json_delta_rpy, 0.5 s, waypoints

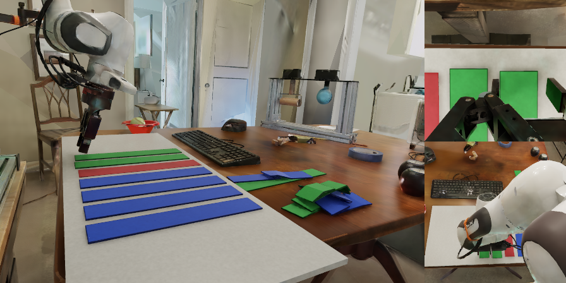R 239 152 52, -31 -1 -95, -3 100 0, 58. Camera 199 -654 249, 46 86 -22, 89 -46 5

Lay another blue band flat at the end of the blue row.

{"arm": {"position": {"x": 77.1, "y": -55.7, "z": 48.0}, "rotation": {"roll": -8.5, "pitch": -4.8, "yaw": -1.7}, "grip": 0.78}}
